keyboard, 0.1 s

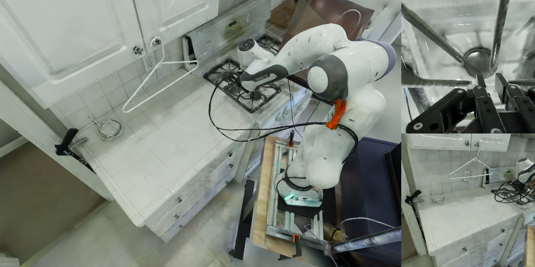R 288 853 871, 30 92 24, -65 1 76, 19. Camera 955, 0 84 55, 100 0 0

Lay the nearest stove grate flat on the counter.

> a9 s7 q1 z30
